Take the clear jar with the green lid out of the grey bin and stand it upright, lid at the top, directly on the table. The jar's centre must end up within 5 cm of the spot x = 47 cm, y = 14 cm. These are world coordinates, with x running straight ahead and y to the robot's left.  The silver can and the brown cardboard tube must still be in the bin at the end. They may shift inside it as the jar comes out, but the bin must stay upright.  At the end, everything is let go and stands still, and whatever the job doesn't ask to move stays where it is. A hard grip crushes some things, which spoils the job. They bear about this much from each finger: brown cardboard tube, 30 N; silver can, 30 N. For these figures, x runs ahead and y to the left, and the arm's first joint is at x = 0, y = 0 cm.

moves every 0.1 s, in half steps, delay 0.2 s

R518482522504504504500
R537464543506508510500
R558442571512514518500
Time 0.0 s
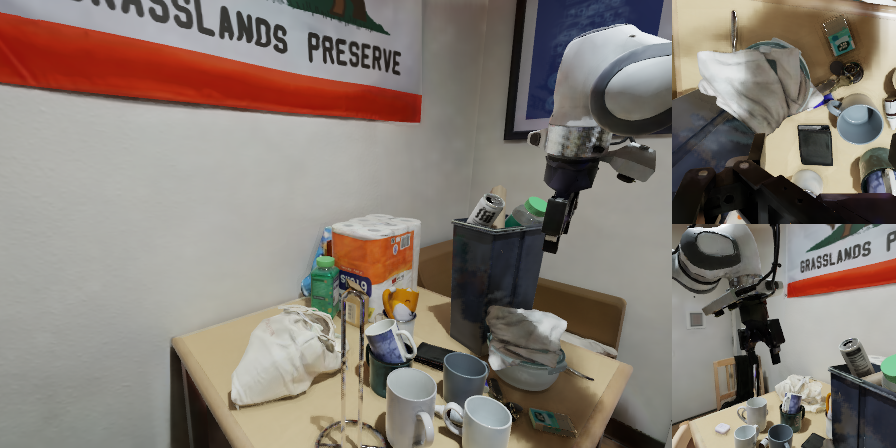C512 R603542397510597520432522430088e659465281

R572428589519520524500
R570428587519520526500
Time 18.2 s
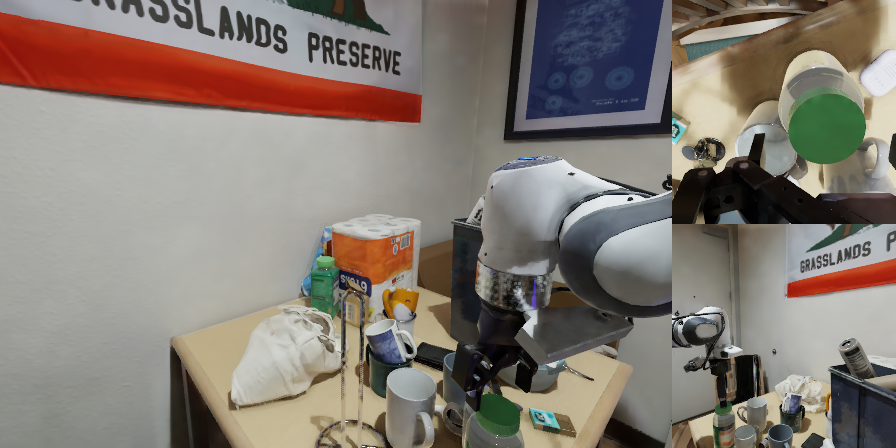C512 R560585354506600507405508469088e644465288

R513428472494494498500
R510464478494494498500
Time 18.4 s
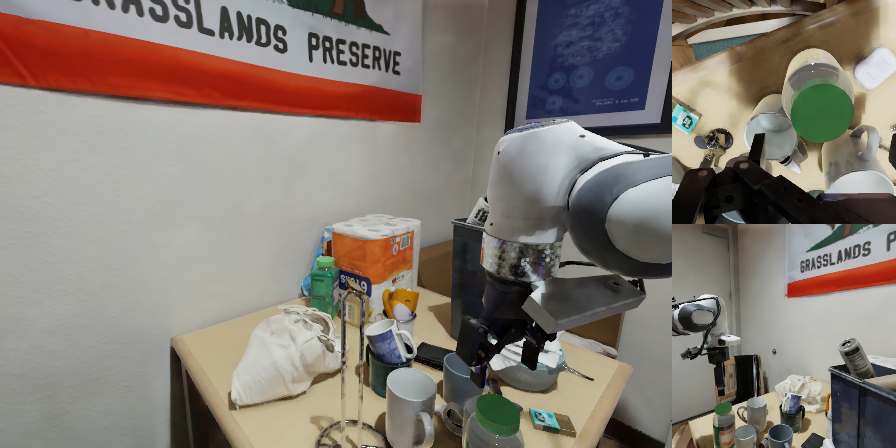C512 R561577353506600508405508470088e647465284

R506484484492496498500
R506490484490496498500
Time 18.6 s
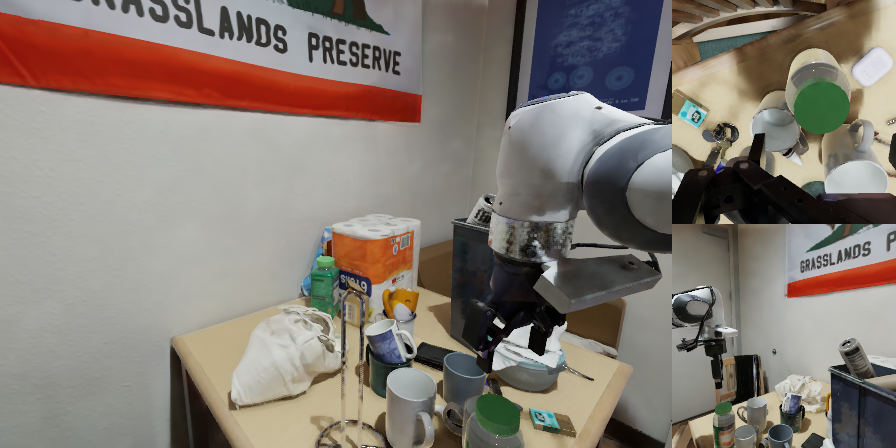C512 R561572352506599509405508469088e650465281

R506490484490496498500
R502488490494496500500
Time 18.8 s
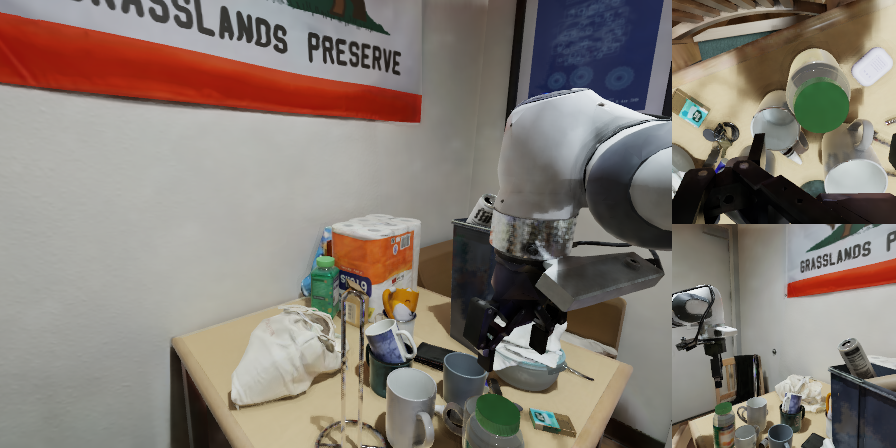C512 R562572351506599509405508469088e650465281

R500486494
R498488496
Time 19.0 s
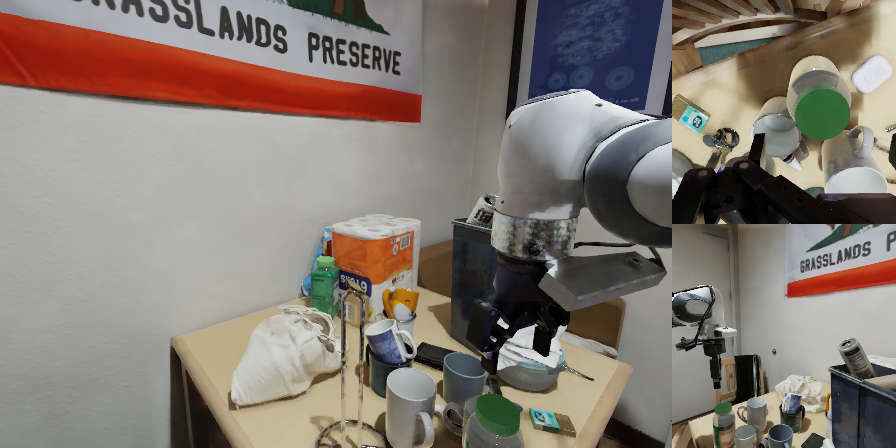C512 R562572350507600506406508468088e650465281

R500492498
R500496498
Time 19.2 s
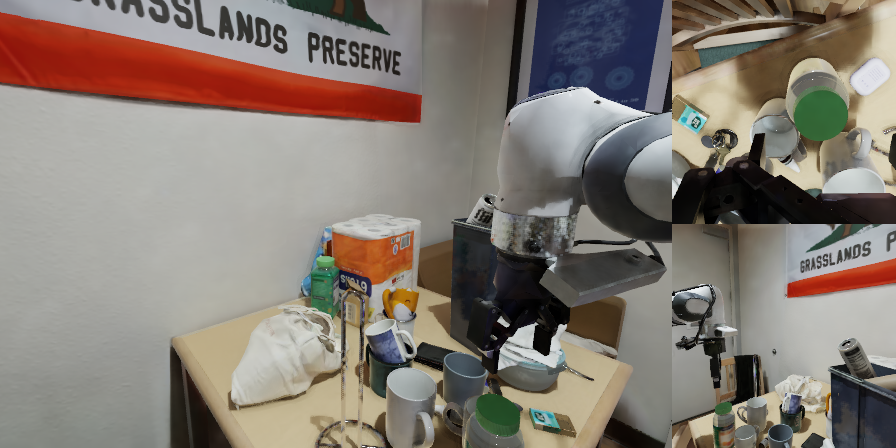C512 R562572350506600506406508467088e650465281

hold
hold
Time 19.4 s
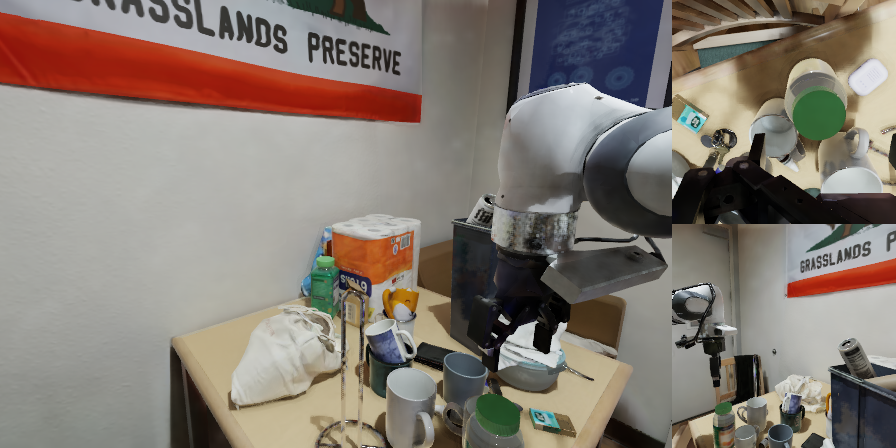C512 R562571350506600506406508467088e651465281

hold
hold
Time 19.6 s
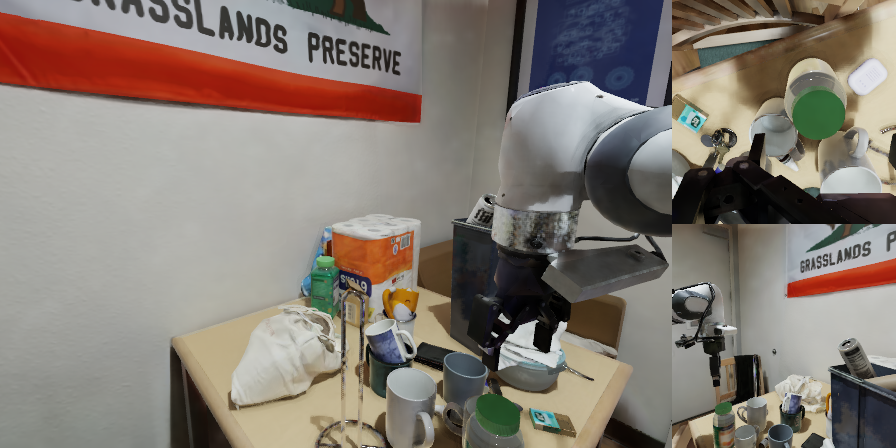C512 R562570350506600506406508467088e651465280

hold
hold
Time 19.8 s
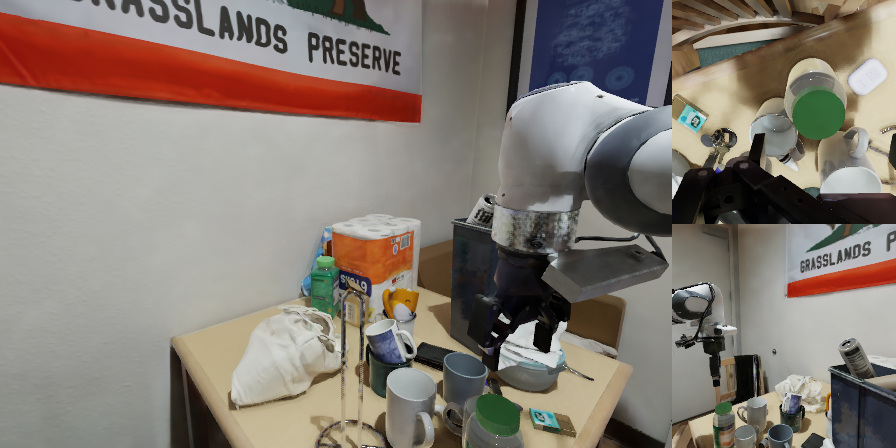C512 R562570350506600506406508467088e651465280

hold
hold
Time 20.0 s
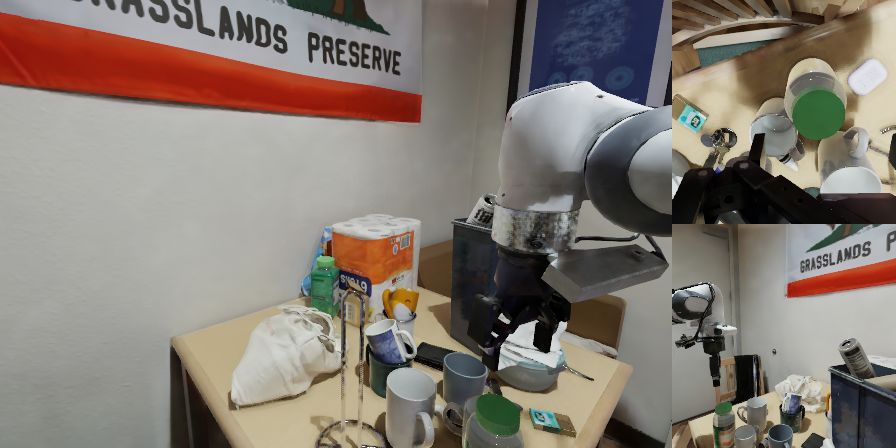C512 R562570350506600506406508467088e651465280

hold
hold
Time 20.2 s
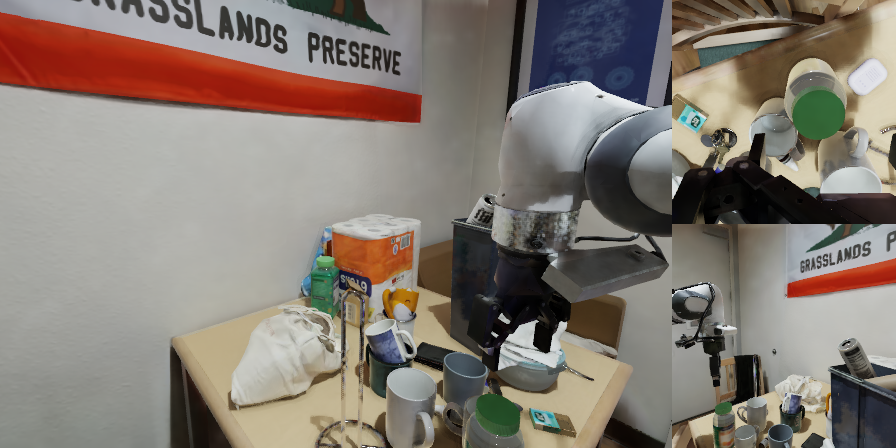C512 R562570350506600506406508467088e651465280

hold
hold
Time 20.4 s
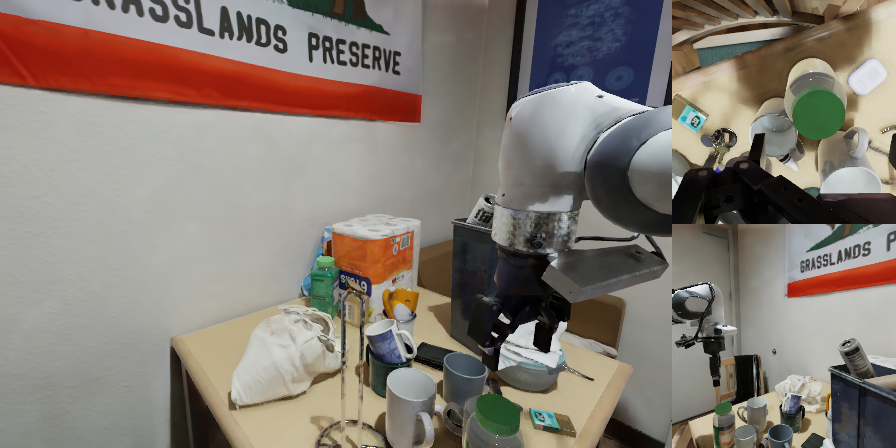C512 R562570350506600506406508467088e651465280

hold
hold
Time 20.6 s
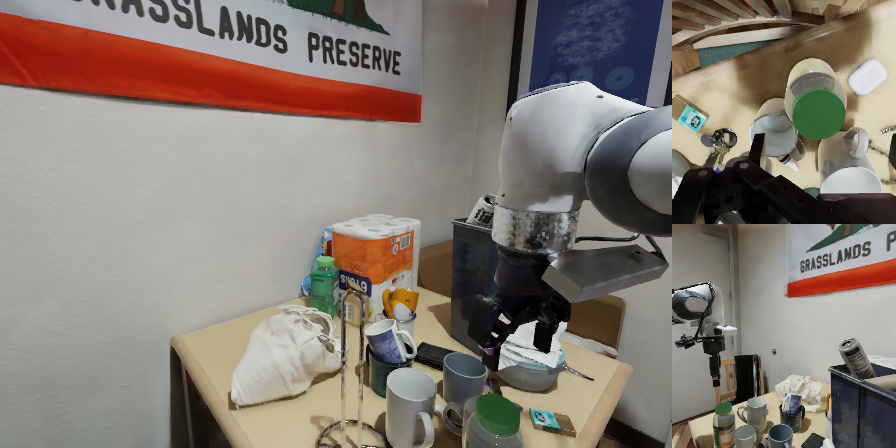C512 R562571349506600506406508467088e651465280

done
